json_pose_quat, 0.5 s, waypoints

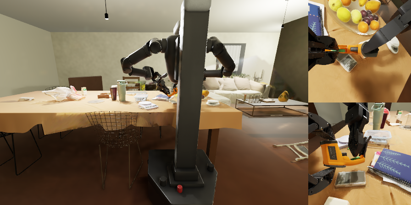R 303 13 144, -10 77 -63, 11 -63 -77, 73. L 347 69 105, 6 -66 -75, -82 39 -41, 0. Camera -1075 246 355, 97 -1 -24, -1 -100 0
{"right": {"position": [0.303, 0.013, 0.144], "rotation": [0.427, -0.901, -0.068, 0.021], "gripper": 0.073}, "left": {"position": [0.347, 0.069, 0.105], "rotation": [0.137, 0.444, -0.824, 0.325], "gripper": 0.000}}

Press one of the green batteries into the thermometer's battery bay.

{"right": {"position": [0.303, 0.013, 0.145], "rotation": [0.428, -0.901, -0.070, 0.025], "gripper": 0.032}, "left": {"position": [0.349, 0.065, 0.099], "rotation": [0.136, 0.445, -0.824, 0.324]}}
